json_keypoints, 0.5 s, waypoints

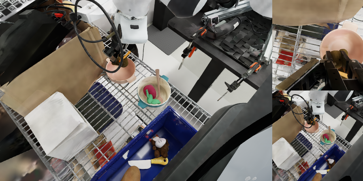R 708 -195 142, 21 -20 -96, -94 -30 -14, 21. Camera 893 129 611, -30 -34 -89, -76 65 0
{"arm": {"points": [683.5, -171.8, 257.5, 727.8, -189.1, 145.4, 689.0, -201.5, 139.6]}}

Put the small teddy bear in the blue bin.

{"arm": {"points": [760.0, -29.6, 294.4, 794.1, -12.8, 180.1, 774.6, -14.8, 175.8]}}
